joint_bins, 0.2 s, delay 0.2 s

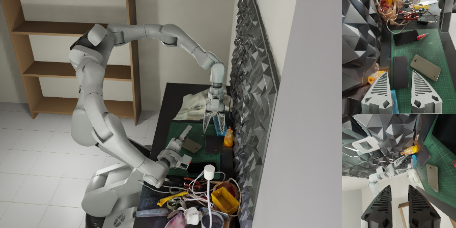R joints -2 -71 -118 -77 137 -51 64, 455 -143 172, 35 94 4, -26 14 -95, 60. L joints -22 20 108 -66 -44 32 -56, 587 -8 88, -1 -33 -94, -100 3 0, 82. Camera 525 -1549 1244, -9 82 -56, 99 11 0

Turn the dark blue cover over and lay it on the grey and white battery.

128 128 128 128 128 128 128 128 128 127 128 129 128 128 128 175
